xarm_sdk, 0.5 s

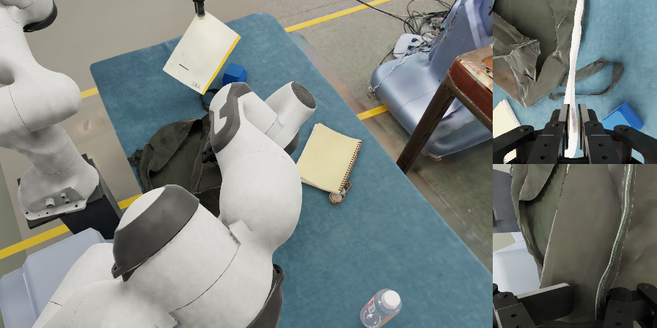R 370 23 157, -49 27 -83, 80 -25 -55, 0. L 512 446 295, -15 -51 -84, 2 85 -52, 8. Camera 172 -516 1048, 25 48 -84, 89 -45 0
right.set_servo_cartesian([369.7, 23.3, 156.6, -146.6, -5.3, 69.0])
right.set_gripper_position(3)
left.set_servo_cartesian([511.5, 446.4, 295.2, -148.3, -6.8, 174.4])
left.set_gripper_position(77)

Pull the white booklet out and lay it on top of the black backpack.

right.set_servo_cartesian([369.9, 23.5, 156.6, -146.6, -5.3, 69.0])
right.set_gripper_position(2)
left.set_servo_cartesian([511.0, 446.4, 293.1, -147.7, -6.7, 174.6])
left.set_gripper_position(0)
